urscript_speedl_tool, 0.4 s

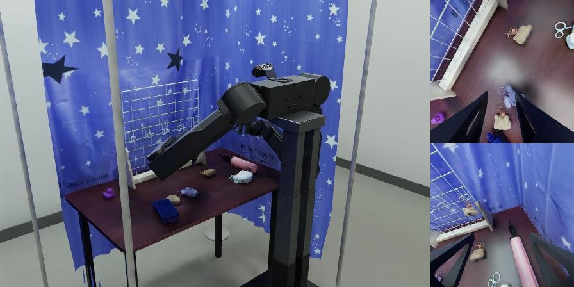R 143 653 1994, -60 35 72, 80 30 52, 99. L -128 732 1753, -6 88 47, 94 20 -26, 48. Camera 881, 0 34 94, 100 0 0

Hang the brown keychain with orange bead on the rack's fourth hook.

speedl(in_tool([0.000, 0.000, 0.000, 0.00, 0.00, 0.00]), a=5) # right
rq_move(2) # right
speedl(in_tool([-0.123, 0.009, 0.034, -0.15, -0.32, 0.28]), a=5) # left
rq_move(128) # left
